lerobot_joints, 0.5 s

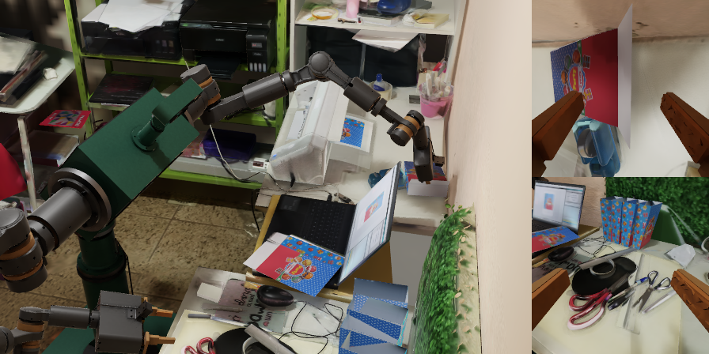R joints 48 11 86 144 -85 -58 -60, 450 -319 202, 79 53 -31, 57 -82 5, 72. L joints -65 63 63 -59 -111 62 -35, 802 624 110, 15 42 -89, 28 -88 -37, 53. Base. Camera 1049 -1119 1283, -34 74 -58, 91 42 0
{"right_j1.pos": 48.5, "right_j2.pos": 10.7, "right_j3.pos": 86.5, "right_j4.pos": 143.9, "right_j5.pos": -85.2, "right_j6.pos": -58.0, "right_j7.pos": -59.5, "right_grip.pos": 100, "left_j1.pos": -65.2, "left_j2.pos": 63.0, "left_j3.pos": 63.0, "left_j4.pos": -58.5, "left_j5.pos": -110.7, "left_j6.pos": 62.4, "left_j7.pos": -34.8, "left_grip.pos": 73, "forward.pos": 0.0, "left.pos": 0.0, "turn_left.pos": 0.0}

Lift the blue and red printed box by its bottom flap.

{"right_j1.pos": 48.5, "right_j2.pos": 10.7, "right_j3.pos": 86.5, "right_j4.pos": 143.9, "right_j5.pos": -85.2, "right_j6.pos": -58.0, "right_j7.pos": -59.5, "right_grip.pos": 100, "left_j1.pos": -63.1, "left_j2.pos": 62.9, "left_j3.pos": 63.0, "left_j4.pos": -56.1, "left_j5.pos": -110.9, "left_j6.pos": 61.5, "left_j7.pos": -33.9, "left_grip.pos": 50, "forward.pos": 0.0, "left.pos": 0.0, "turn_left.pos": 0.0}
